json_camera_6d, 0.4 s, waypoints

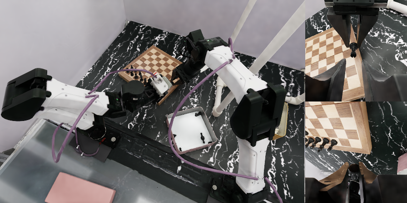R 99 -89 731, -25 26 93, 56 83 -8, 17. L 51 -62 691, 78 -46 43, 55 83 -10, 26. Camera 712, 1 -49 -87
{"right": {"position": [0.099, -0.089, 0.731], "rotation": [0.792, -0.497, 0.354, 0.556, 0.827, -0.082], "gripper": 0.017}, "left": {"position": [0.051, -0.062, 0.691], "rotation": [0.312, -0.312, -0.897, 0.549, 0.830, -0.098], "gripper": 0.026}}

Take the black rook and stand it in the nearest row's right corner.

{"right": {"position": [0.099, -0.089, 0.731], "rotation": [0.792, -0.497, 0.354, 0.556, 0.827, -0.082], "gripper": 0.011}, "left": {"position": [0.070, -0.073, 0.711], "rotation": [0.301, -0.304, -0.904, 0.523, 0.845, -0.110], "gripper": 0.026}}
